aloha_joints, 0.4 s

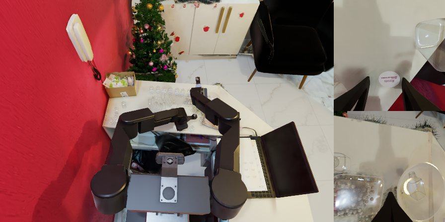R joints -72 12 102 -45 -85 -40 47, 661 -195 72, 43 -28 -86, -4 -95 30, 0. L joints 62 -2 -94 60 65 -7 -72, 455 -61 12, 1 -1 -100, -94 -35 0, 46. Camera -93 6 1211, 48 1 -88, 4 -100 1
[1.081, -0.032, -1.642, 1.044, 1.136, -0.121, -1.250, 0.46, -1.249, 0.215, 1.776, -0.779, -1.482, -0.698, 0.819, 0.00]

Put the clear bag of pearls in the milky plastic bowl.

[1.079, -0.023, -1.651, 1.039, 1.133, -0.121, -1.250, 0.46, -1.247, 0.211, 1.778, -0.774, -1.481, -0.696, 0.818, 0.00]
